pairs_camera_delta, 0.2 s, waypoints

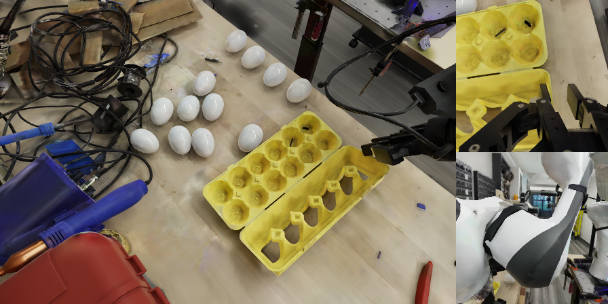R 273 -10 605, -43 8 90, 82 -39 43, 26. Camera 603, 0 -46 -89

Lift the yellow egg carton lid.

position x=+0 y=+16 z=+8 rotation rx=-0.3 ry=-0.1 rz=+0.1 grip=+1
